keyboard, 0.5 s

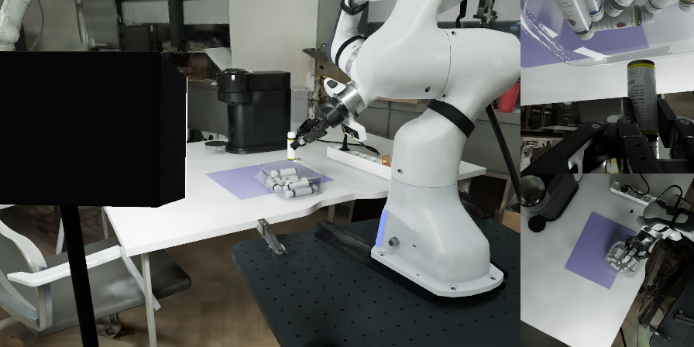R 94 302 1154, -79 59 -15, 17 -2 -99, 23. Camera 444, 0 32 95, 100 0 0

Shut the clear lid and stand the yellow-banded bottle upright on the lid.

> x23
